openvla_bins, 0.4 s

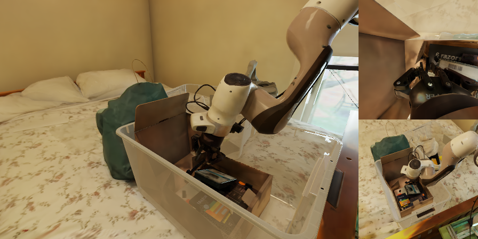R 84 158 662, -21 76 61, 72 54 -43, 33. Camera 441, -1 -91 -42

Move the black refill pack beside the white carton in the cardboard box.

128 128 128 128 129 127 95
